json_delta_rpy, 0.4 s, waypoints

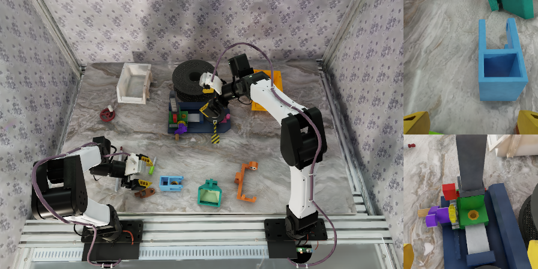R 425 -9 165, 12 80 -59, 99 -15 1, 80. L 185 191 59, 5 -85 -53, -100 -1 -7, 59. Camera -161 -6 947, 49 1 -87, -1 -100 -1

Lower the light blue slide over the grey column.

{"right": {"position": {"x": -0.2, "y": -0.2, "z": 0.2}, "rotation": {"roll": 0.1, "pitch": 0.1, "yaw": 0.0}}, "left": {"position": {"x": -23.6, "y": -3.5, "z": -6.6}, "rotation": {"roll": -2.6, "pitch": 4.1, "yaw": -2.9}}}
